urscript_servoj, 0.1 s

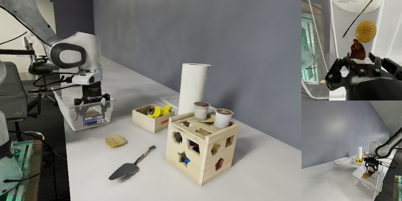R joints -6 -22 33 -166 21 147 87, 321 130 23, 2 2 -100, 98 18 3, 76. Camera 209 -628 359, 42 85 -31, 90 -43 5
servoj([-0.1098, -0.3901, 0.5765, -2.8929, 0.3722, 2.5656, 1.5247])
rq_move(33)

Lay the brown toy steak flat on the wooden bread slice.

servoj([-0.1166, -0.3792, 0.5904, -2.9084, 0.3693, 2.5897, 1.5473])
rq_move(32)
